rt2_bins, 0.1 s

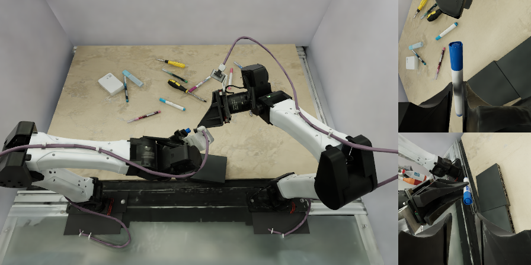R 191 -50 213, -7 96 -27, 65 -17 -74, 34. L 157 40 161, 81 -21 -54, -55 -56 -61, 14. Camera -186 -36 830, 49 -1 -87, -1 -100 0

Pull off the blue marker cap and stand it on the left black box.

0 128 128 128 128 128 128 153 128 128 128 128 128 128 255
